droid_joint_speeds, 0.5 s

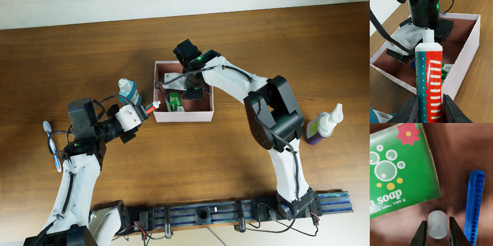R joints 31 129 97 -44 -5 -54, 411 15 25, 17 21 -96, 98 -8 16, 18. L joints 6 66 32 -11 50 58, 290 148 156, 53 -72 -45, -85 -44 -29, 20. Camera -3 45 865, 33 -1 -94, -8 -100 -1

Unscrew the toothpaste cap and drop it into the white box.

[0.00, 0.00, 0.00, -0.01, 0.01, 0.00, 0.68, 0.00, 0.00, 0.00, 0.00, 0.00, 0.00, 0.86]
